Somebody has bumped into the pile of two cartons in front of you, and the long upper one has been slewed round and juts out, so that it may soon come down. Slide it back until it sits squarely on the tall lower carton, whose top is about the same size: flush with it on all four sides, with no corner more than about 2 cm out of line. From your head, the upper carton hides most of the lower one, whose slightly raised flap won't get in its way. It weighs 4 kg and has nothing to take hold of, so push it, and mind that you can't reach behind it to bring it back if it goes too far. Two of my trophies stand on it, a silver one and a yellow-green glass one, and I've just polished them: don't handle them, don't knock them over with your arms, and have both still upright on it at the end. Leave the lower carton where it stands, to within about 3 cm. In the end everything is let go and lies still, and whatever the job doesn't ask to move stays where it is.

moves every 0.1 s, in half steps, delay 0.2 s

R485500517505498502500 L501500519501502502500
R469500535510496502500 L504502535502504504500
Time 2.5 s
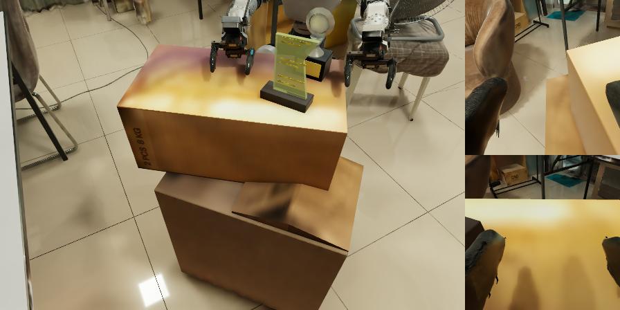C548 R499620430487528405401502514079e518604519 L579617409473531409408520534079e606608496

R452496552514494503500 L503498553500508504500
R448494558516494502500 L500492556498510505500
R445494562516494502500 L499490561499510507500
R464494543511496500500 L497490540498506505500
R462494544509496501500 L500490541496506506500
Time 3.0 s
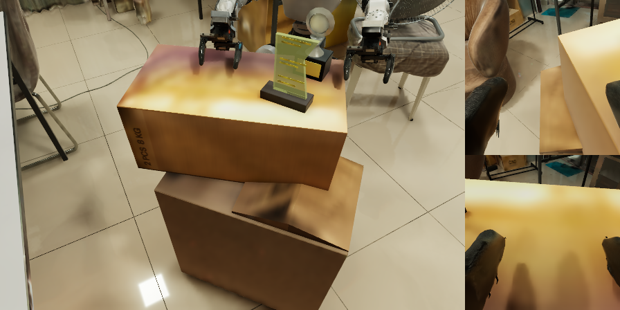C548 R489620440489538408401496510079e513603524 L580618420469532411409518538079e609607504

R456494551512494502500 L500494548498508505500
R442494563517494504500 L502496562499510507500
R459492543511498500500 L497490540499508507500
R458494545511498500500 L498490542499508507500
R452494552511496500500 L501494549499508507500
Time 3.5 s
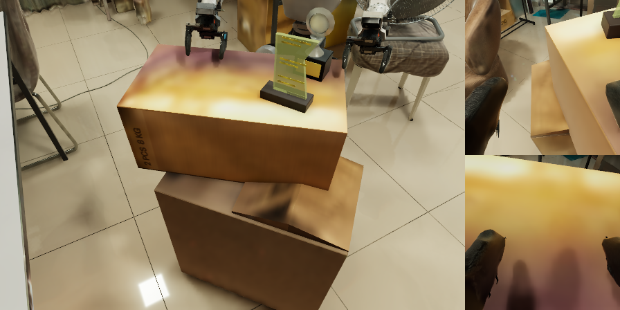C548 R480620451492547412400493505079e506599531 L581618431463532413411514543079e612603515

R438494565515496505500 L504498563500508506500
R454494545509498501500 L500494541498506505500
R454492545510498502500 L500492541498506505500
R447492555512498502500 L502496551498508505500
R435492568515498505500 L505500565500508506500
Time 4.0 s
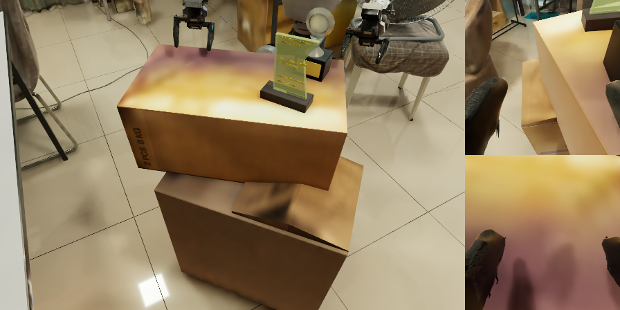C548 R473620461496555417400491499079e500593536 L582618440458530414412511546079e613597525

R451492549510500502500 L501496543499506507500
R450490547510500502500 L498504542500506506500
R444490553512498504500 L499510550502508506500
R431488568516498506500 L501518565504508505500
R450490551509500505500 L499510546502506504500
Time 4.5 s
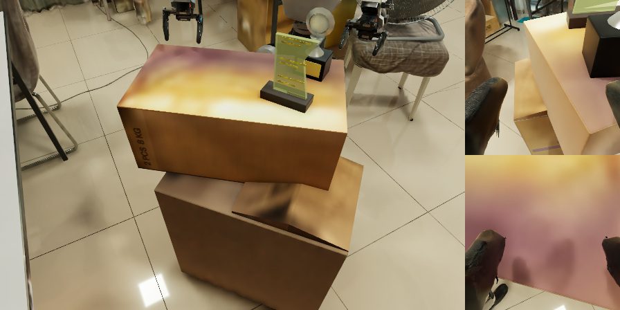C548 R463620472498564423401489494079e496588539 L583618451453529416414508551079e614590532

R448502552511500506500 L491526532500506506500
R445512555514498507500 L483544527502506506500
R432518565516498508500 L480560530504508505500
R454538545516496508500 L477562523506508504500
R469552526516498506500 L478558515506508504500
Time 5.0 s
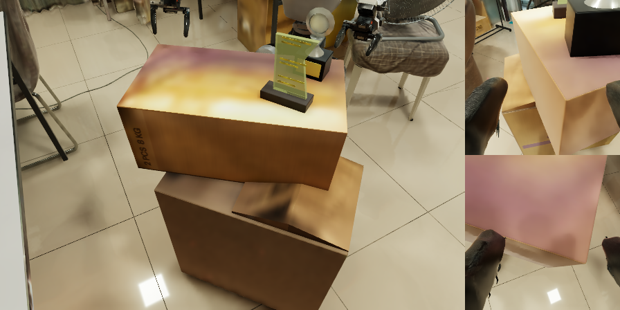C548 R453622483499571430402486488079e493583538 L580624458448526419416505555079e613589533

R486558514515498505500 L480552510505506502500
R488550514514500503500 L485546511507506501500
R488538514510500504500 L489538511507504501500
R489528511509502505500 L492532512504504500500
R490524508506502504500 L494526511
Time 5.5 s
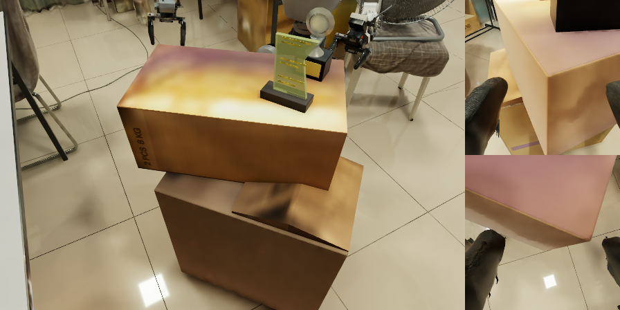C548 R451633484500578437403485482079e491584533 L576634458444526421419502559079e611594529

R490518506505502502500 L493522509504504500500
R490514506 L493520509
R490514508505504502500 L495518509
R492514508505502502500 L496518510
R492512506 L495518509504502500500
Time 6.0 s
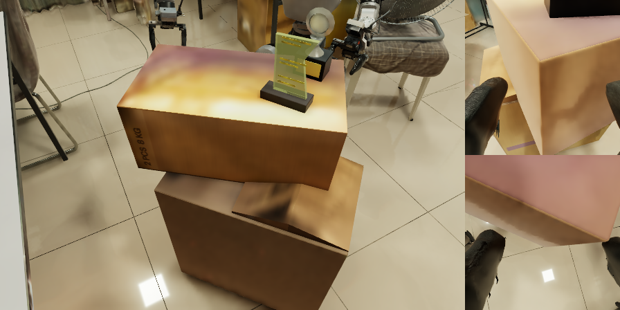C548 R451638484500580440403485480079e491585529 L575637458442526423420501560079e610597527

R490508508 L496514510
R490502508 L498512510
R490498508 L500508511
R490496506 L500506511
R490494506 L499506509
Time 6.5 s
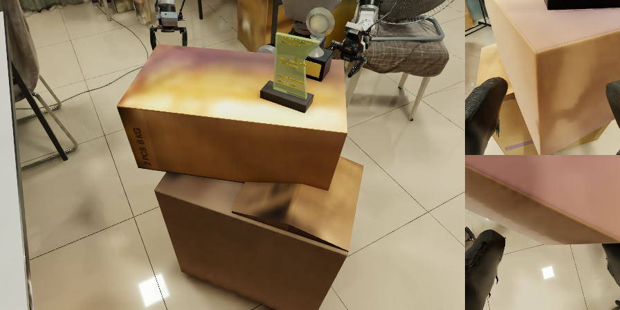C548 R451640484500581442404485479079e491585527 L574639458442526423420501561079e610597526

R490494506 L499506509
R491494504 L501506508
R493496503 L500504506
R495498504 L502502504
R496498502
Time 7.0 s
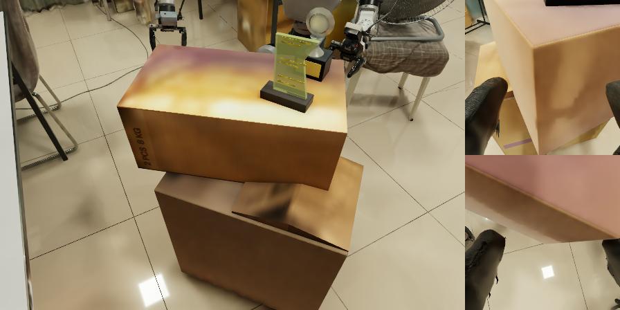C548 R450640485499581442403484480079e490585527 L574639459441527424421500561079e610597526

hold
hold
hold
hold
R506502484498500501500 L487500490
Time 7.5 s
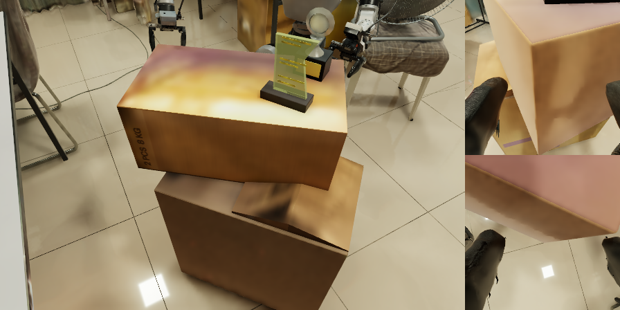C548 R450640485499581442403484480079e490585527 L574639459441527424421500561079e610598526

R512504471496500500500 L475500482
R518506460493498499500 L466500475
R521510461492498497500 L464498476
R526502459490492498500 L474492478496498502500
R534492458488488496500 L483484479493498503500
R539486453487484495500 L486478482492498506500
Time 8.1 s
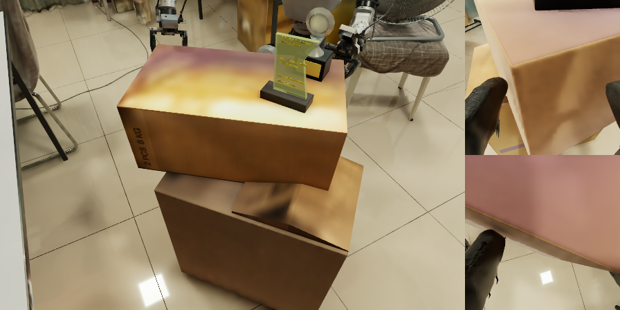C548 R451640479498579438403483482079e491586526 L569639455442527423420500561079e608599525

R547482446484480494500 L486476482492498506500
R548480443482480492500 L486474482490500506500
R551478440480478493500 L486472482490500506500
R550478438477478492500 L487472479488500507500
R551478435475476493500 L488472477488500507500
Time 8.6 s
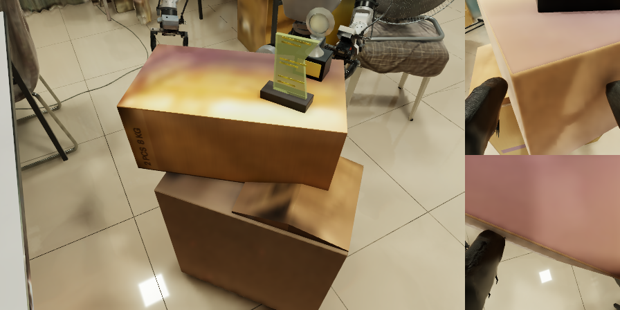C548 R452640479497579439403482482080e492587526 L569639454443527423420501560079e607600524

R555478434475476491500 L490472472488502507500
R560476430473476492500 L493472466488502507500
R564474426470478491500 L497472460490502506500
R567472422468478491500 L498472458490502508500
R567472422468478490500 L497470456490502508500
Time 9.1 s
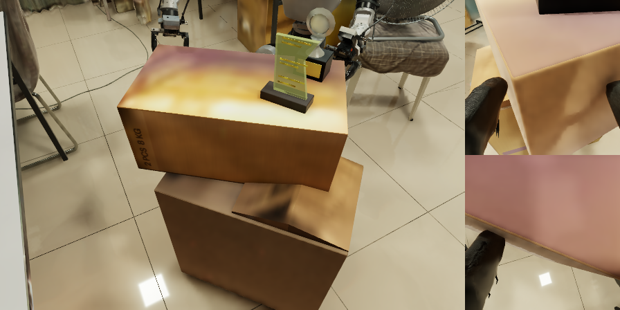C548 R453641478497577436403482483080e492588527 L570639452441527424421501561079e608601522

R566470425468478490500 L497470456489502509500
R564470426468478490500 L498470458489504509500
R565468428466478492500 L498470458489504509500
R564468426466478492500 L496470458488504507500
R564466426466478492500 L498470458488504507500
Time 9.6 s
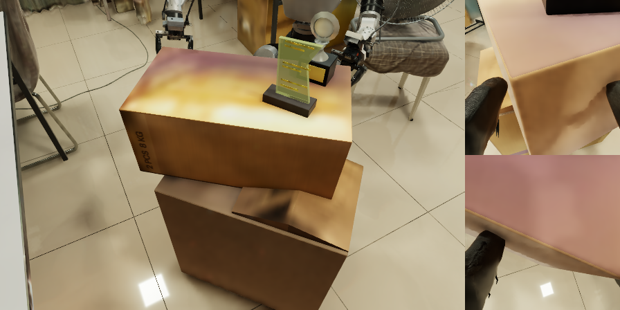C548 R457641474498572431403482484080e494590528 L572640447440528425422501562079e610602518

R564466426466478492500 L497470456488504507500
R564464426465478493500 L497470456490504508500
R564462426465478495500 L498468458490502508500
R565462428465478495500 L496468458489504509500
R565460428465478495500 L498468458489504509500
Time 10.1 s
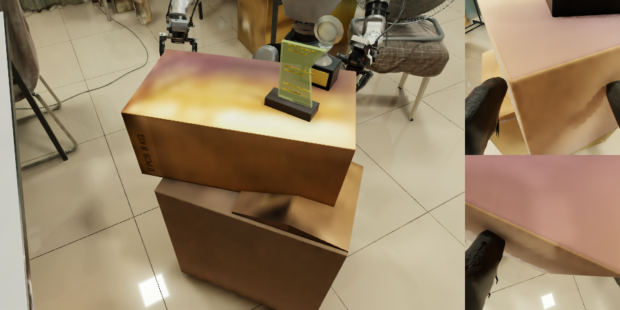C548 R460641471498567426403482486080e496592528 L575640441439528426423501564079e612604514

R564460426465478493500 L497468456488504507500
R564458426463478494500 L497468456488504507500
R564458426464480496500 L497468456488504507500
R563456426464480496500 L495468457489504509500
R563456428464478497500 L496468458489504509500
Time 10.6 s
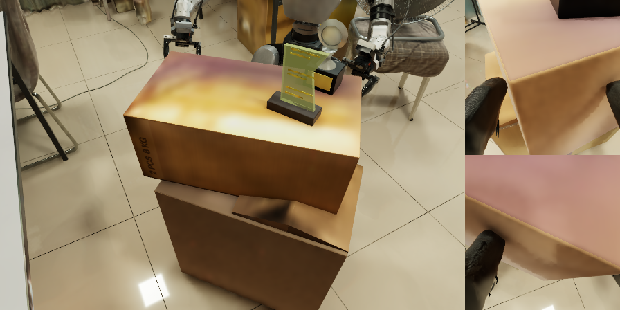C548 R463641468499561421402483488080e498594528 L577640436437528427424501565079e613604509

R563456428464478497500 L496468458489504509500
R562456431466478497500 L495468461488504507500
R560456432468478496500 L492468464488504507500
R559454432469478498500 L491468467488504507500
R560454432469478498500 L493468466488504507500
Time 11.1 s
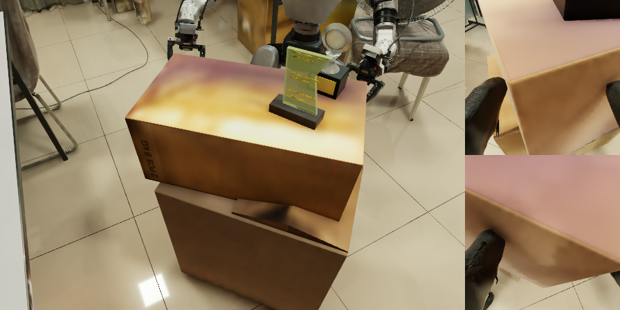C548 R466641466499556417402482490080e500595528 L579640431436528429426500567079e614605504

R560454432467478499500 L492468464490504506500
R559456434469478498500 L491468469490504506500
R556456438471478499500 L489468474490502506500
R553454439473478498500 L487468479488502507500
R553454439475478497500 L485468480488502507500
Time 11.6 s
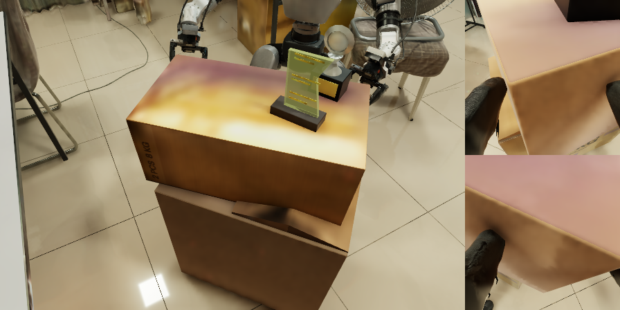C548 R467641465498553415402482491080e501596528 L580640429435529430427500568079e615605501

R554456441475478497500 L485468480488502507500
R554454441475478497500 L485468480488502507500
R553454439473476498500 L487468479488502507500
R553454439473476498500 L487468479488502507500
R554456441473476498500 L485468480488500507500
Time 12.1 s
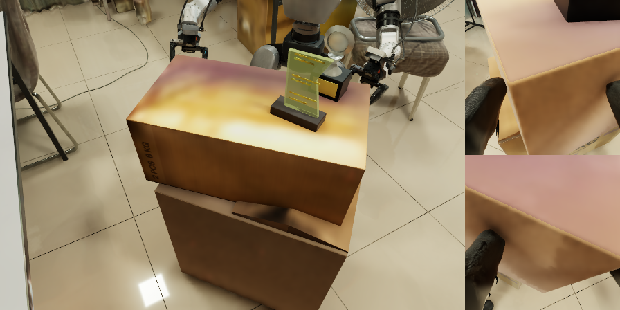C548 R467641465498553415402482491080e501596528 L580640429435528430427500568079e614605501

R554456441476478499500 L487468479490500506500
R553456439476478499500 L485468480490500506500
R554452441475478497500 L486468476490502506500
R552450444473480498500 L487466473490504506500
R555448440471480499500 L489468468490504506500
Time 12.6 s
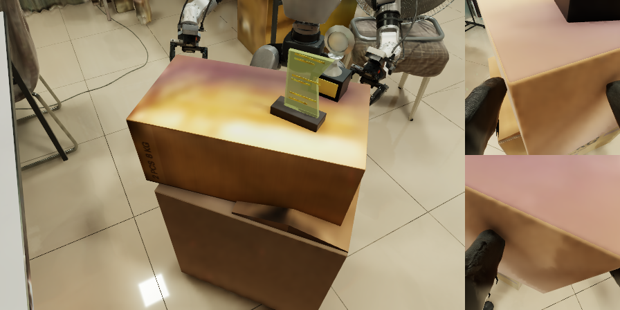C548 R467641465498553415402482491080e501596528 L580640429435528430427500568079e615605501

R558448437469480498500 L489466463490504506500
R559448434467478499500 L491468458488504507500
R562446431464478497500 L493468453488504507500
R563446428463478500500 L495468452489504509500
R565446428463478500500 L497468451490504506500
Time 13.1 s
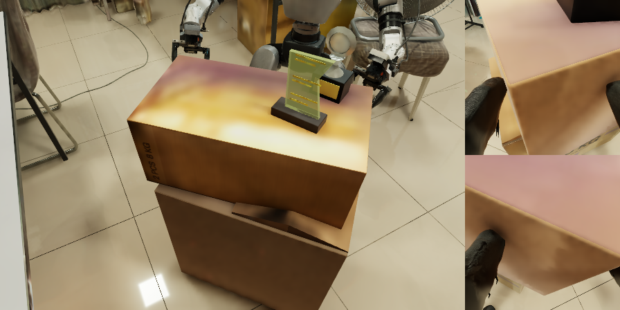C548 R469641463498550413402483493080e503597528 L581640425433529431428500570079e615605497

R567448427461478501500 L497468451490504506500
R568448424461478501500 L498466449488504507500
R570448423464478502500 L498466449490504506500
R571448425467476503500 L499466451492504506500
R571448425467476503500 L499466451492504506500
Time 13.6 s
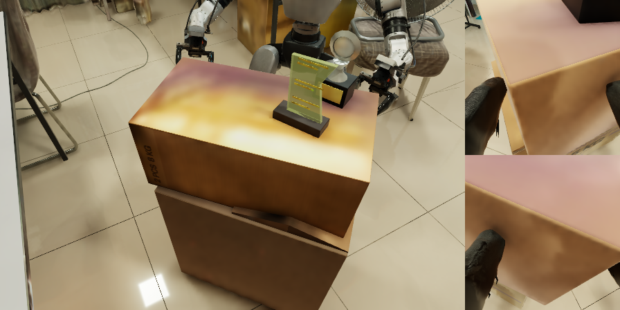C548 R473641460497542409401484496080e505599526 L583640419431529433430500572079e614605490

R571448425467476503500 L499468451491502504500
R573448426467476503500 L498468453491502504500
R572448429469476504500 L497468456491502504500
R571448432469476504500 L496468458491502504500
R569448430471476503500 L495468461491502504500
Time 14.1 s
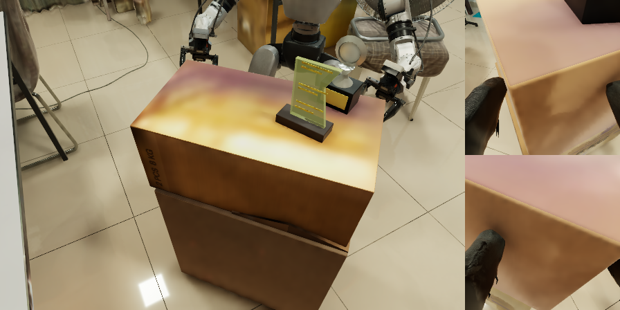C548 R476641457496536407401483498080e506600524 L586640413430532436432499573079e614603482

R569448432471474503500 L494468464491502504500
R569448432471474503500 L494468464491502504500
R568448433471474503500 L494468464491502504500
R566448436474476504500 L491468469489502505500
R564450441476474504500 L491468473489500505500
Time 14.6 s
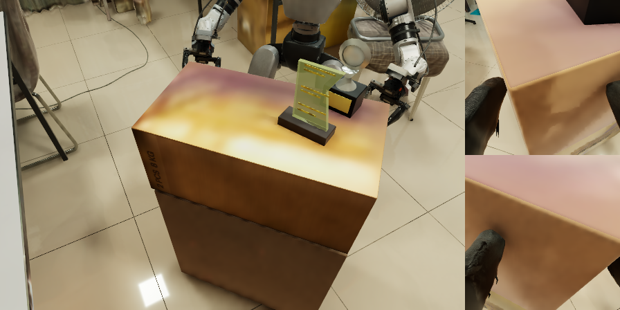C548 R477641454495532405401483499080e507600522 L587640410430533437433499574079e613602478

R562448442476474504500 L488468477489500505500
R561448444476474504500 L488466477489500505500
R561448444476474504500 L488466477489500505500
R561448442476474504500 L488466477489500505500
R561448442476474504500 L488468477490500506500
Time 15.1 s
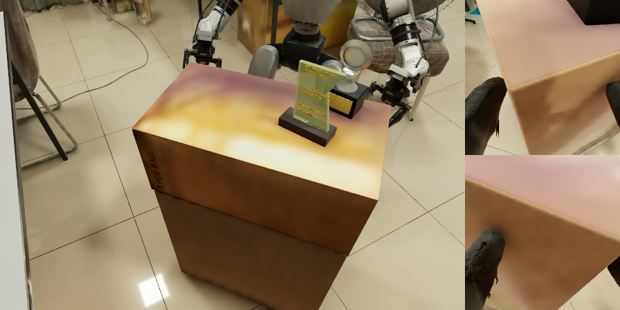C548 R478641454495532405401483500080e507601521 L587640409430533437433499574079e613601476

R561448444477474503500 L488466477490502506500
R561448444477474503500 L489468479490502506500
R561448442477474503500 L488466477489500505500
R561448442476474504500 L488466477489500505500
R561448442476474504500 L488466477489500505500
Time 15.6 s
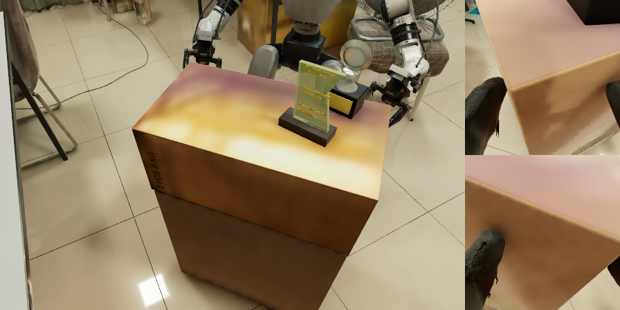C548 R478641454495532405401483499080e507601521 L587640409430534437433499574079e613601476

R561448444476474504500 L487468479488500507500
R561448444477474503500 L488468481487500505500
R561448444477474503500 L488470481489500505500
R561448444476474504500 L487468479489500505500
R561448444476474504500 L488470481490502506500
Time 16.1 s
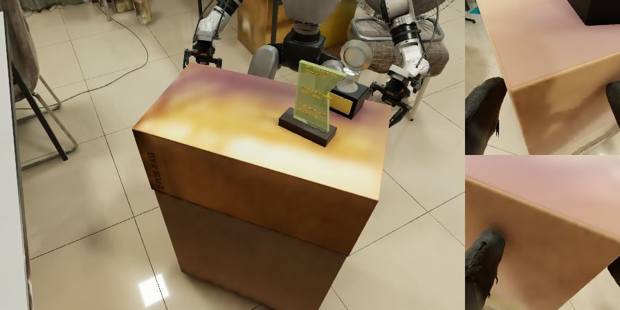C548 R478641454495532405401483499080e507601521 L587640409430534437433499574079e613601476

R559450445476476504500 L488470481490502506500
R559448445476476504500 L488470481489502505500
R559448445477474503500 L488468481489502505500
R559448445477474503500 L488470481489502505500
R545462457482482503500 L490478487491500504500
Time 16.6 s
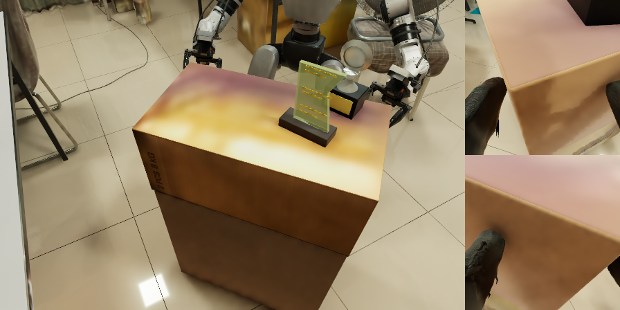C548 R478641454495532405401483499080e507601521 L587640409430534437433499574079e613601476

R530474473488488503500 L492486492494500502500
R515486485494494502500 L497492497496500502500
R503498497498498501500 L498500501500502500500
R503486518 L515490515
R505476537 L532480530
